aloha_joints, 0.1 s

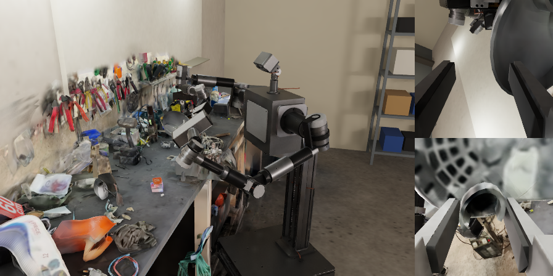R joints 10 86 6 -96 32 43 101, 525 169 302, 59 78 -18, 62 -59 -52, 28. L joints 15 80 -90 -51 73 -106 17, 539 272 374, -22 -98 1, 80 -18 -57, 34. Camera 948 1616 805, -32 -88 -34, -94 34 0
[0.258, 1.389, -1.567, -0.885, 1.282, -1.856, 0.295, 0.41, 0.167, 1.496, 0.109, -1.671, 0.567, 0.744, 1.764, 0.34]

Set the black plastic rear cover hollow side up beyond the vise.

[0.270, 1.401, -1.563, -0.899, 1.287, -1.842, 0.287, 0.33, 0.167, 1.496, 0.109, -1.671, 0.567, 0.744, 1.764, 0.15]
